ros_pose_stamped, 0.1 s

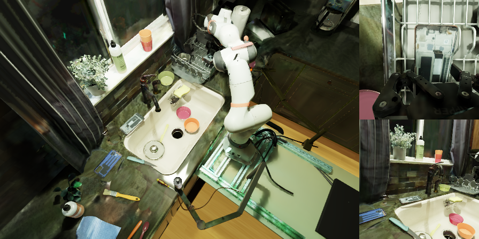R -473 -503 86, 29 1 -96, -2 -100 -2, 78. Camera 652 64 1182, -41 -32 -85, -62 79 0
pose: {position: {x: -0.4728, y: -0.5026, z: 0.0860}, orientation: {x: -0.989, y: 0.010, z: -0.147, w: 0.008}}
gripper: {position: 0.0780}

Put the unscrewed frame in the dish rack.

pose: {position: {x: -0.4772, y: -0.5050, z: 0.0806}, orientation: {x: -0.990, y: 0.001, z: -0.140, w: 0.003}}
gripper: {position: 0.0884}
